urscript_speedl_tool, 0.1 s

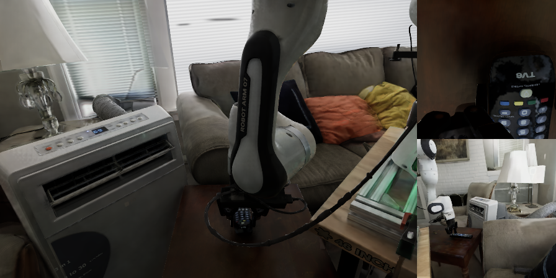R 63 488 478, -3 100 4, -100 -4 4, 55. Camera 513, -3 44 90, 100 6 0

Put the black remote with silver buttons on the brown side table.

speedl(in_tool([0.000, 0.000, 0.000, -0.02, 0.00, 0.03]), a=5)
rq_move(51)
